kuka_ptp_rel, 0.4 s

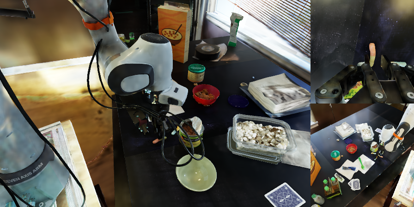R joints 5 9 -9 -159 4 168 0, 377 -31 45, 0 0 -100, 11 99 0, 28. Camera 148 -411 553, 39 66 -64, 85 -53 -3

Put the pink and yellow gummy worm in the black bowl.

PTP_REL {A1 -1.83, A2 2.95, A3 2.24, A4 0.74, A5 1.55, A6 2.00, A7 -1.90}
GRIP(28.2)
